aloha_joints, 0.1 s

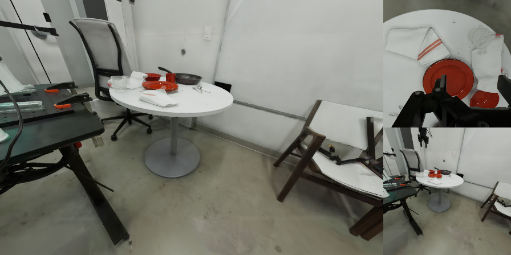R joints 2 -20 -9 -133 5 115 -19, 453 -30 410, 4 14 -99, -20 97 13, 72. Camera 93 -708 257, 69 50 -52, 63 -77 11
[0.040, -0.350, -0.160, -2.323, 0.083, 2.011, -0.340, 0.82]

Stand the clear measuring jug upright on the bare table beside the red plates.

[0.055, -0.329, -0.136, -2.404, 0.105, 2.115, -0.290, 0.74]
